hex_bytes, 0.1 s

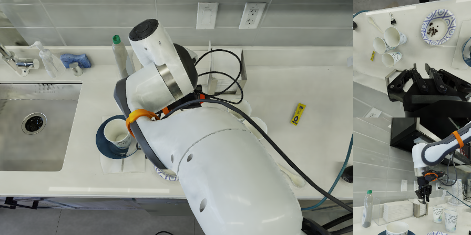R 31 669 383, 30 95 1, -95 30 -3, 32. Camera 852, -1 89 45, 100 1 0

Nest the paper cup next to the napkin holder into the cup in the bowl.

7D86C58757EF7F87EF9FA
